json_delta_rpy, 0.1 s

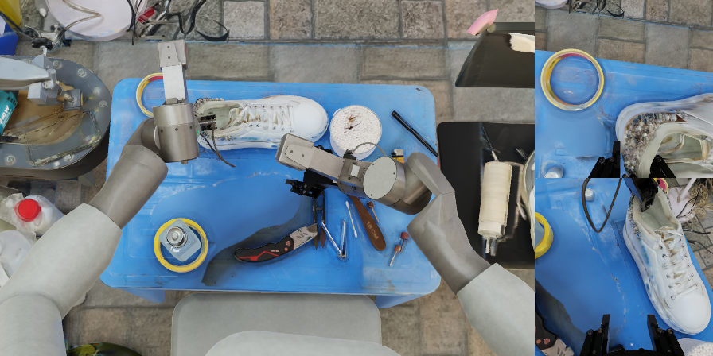R 409 -34 114, 29 54 -79, 93 -34 11, 44. L 508 153 82, 38 -5 -92, 11 -99 10, 20. Camera 104 20 1281, 24 0 -97, 0 -100 0

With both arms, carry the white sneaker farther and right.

{"right": {"position": {"x": -13.2, "y": -22.0, "z": -6.1}, "rotation": {"roll": -1.0, "pitch": 1.5, "yaw": -5.9}}, "left": {"position": {"x": 0.1, "y": -0.4, "z": 0.3}, "rotation": {"roll": -0.1, "pitch": -0.1, "yaw": -0.2}, "grip": 0.63}}
